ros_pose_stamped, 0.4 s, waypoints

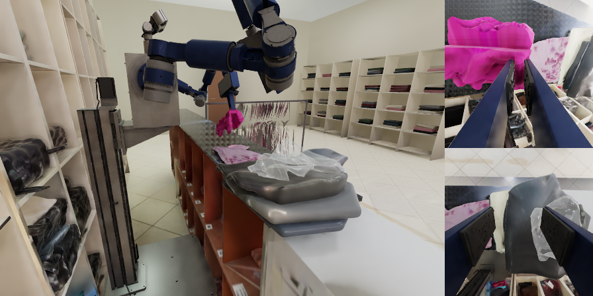R 345 -406 319, 47 0 -88, -1 -100 0, 50. L 407 68 215, 3 -40 -92, 11 -91 40, 9. Camera -55 -997 320, 34 90 -28, 94 -35 0
right_pose: {position: {x: 0.3451, y: -0.4063, z: 0.3187}, orientation: {x: 0.970, y: -0.006, z: 0.245, w: 0.001}}
right_gripper: {position: 0.0503}
left_pose: {position: {x: 0.4074, y: 0.0682, z: 0.2146}, orientation: {x: 0.977, y: 0.056, z: 0.003, w: 0.205}}
left_gripper: {position: 0.0088}

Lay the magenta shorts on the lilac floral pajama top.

right_pose: {position: {x: 0.3451, y: -0.4064, z: 0.3186}, orientation: {x: 0.969, y: -0.007, z: 0.245, w: 0.001}}
right_gripper: {position: 0.0491}
left_pose: {position: {x: 0.3629, y: -0.0181, z: 0.2168}, orientation: {x: 0.982, y: -0.005, z: 0.000, w: 0.190}}
left_gripper: {position: 0.0000}
